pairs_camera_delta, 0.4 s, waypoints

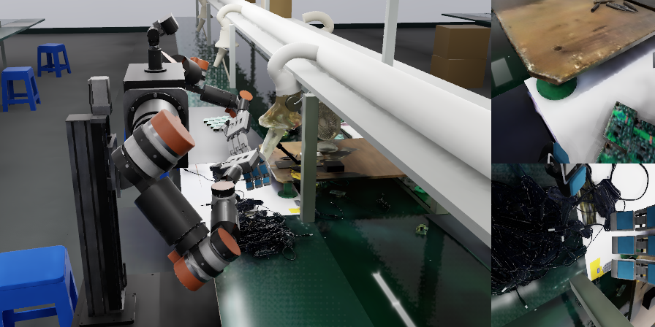R -6 98 1845, 29 89 36, -68 45 -57, 53, tips -100 -59 140, -108 -125 141, -84 -144 139, -57 -160 136. L 10 -45 2415, 62 67 40, 22 34 -91, 137, tips -103 38 147, -153 199 131, -123 215 130, -91 228 130. Camera 838, 0 -94 -34

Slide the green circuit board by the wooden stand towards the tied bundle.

R: position x=+0 y=+0 z=+0 rotation rx=+0.0 ry=+0.0 rz=+0.1 grip=+1 thumb thumb_x=+1 thumb_y=+0 thumb_z=+0 index index_x=+0 index_y=+1 index_z=+0 middle middle_x=+0 middle_y=+0 middle_z=+0 ring ring_x=+0 ring_y=+1 ring_z=+0 | L: position x=-1 y=+1 z=-4 rotation rx=-0.1 ry=+0.0 rz=+0.1 grip=+3 thumb thumb_x=+0 thumb_y=+0 thumb_z=+0 index index_x=+0 index_y=+0 index_z=+0 middle middle_x=+0 middle_y=-1 middle_z=+0 ring ring_x=+0 ring_y=-1 ring_z=+0
